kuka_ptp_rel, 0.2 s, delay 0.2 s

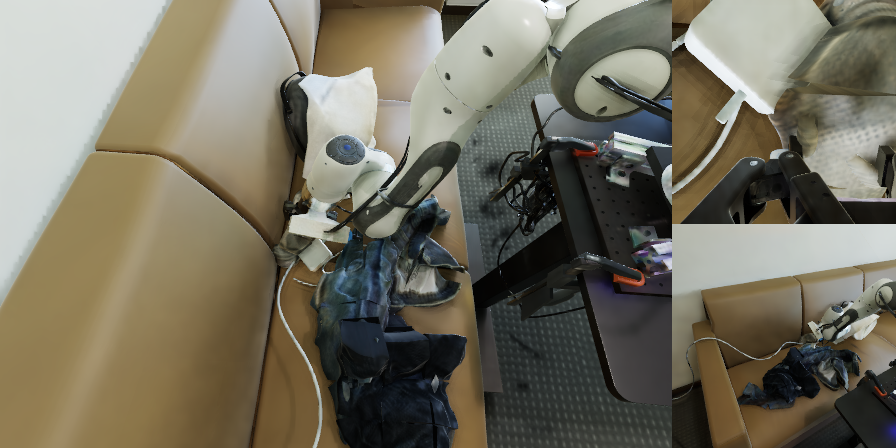R joints -13 97 9 -59 -25 175 97, 699 -56 22, 34 1 -94, 94 0 34, 49. Camera 568 312 789, 5 -44 -89, -100 -9 -1

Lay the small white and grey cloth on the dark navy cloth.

PTP_REL {A1 0.96, A2 -5.83, A3 -1.02, A4 -6.92, A5 0.10, A6 1.31, A7 1.54}
GRIP(8.9)
